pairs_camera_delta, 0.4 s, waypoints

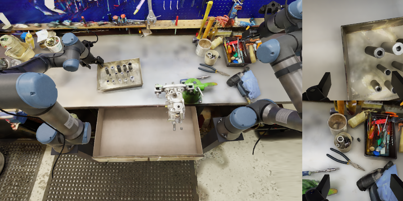R 525 -330 888, -2 -3 100, 100 -10 1, 88. L -380 -234 1178, 17 29 94, 98 -12 -14, 88. Camera 1069, -1 -44 -90

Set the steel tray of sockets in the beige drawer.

L: position x=-38 y=-24 z=+7 rotation rx=+1.9 ry=+0.4 rz=-5.6
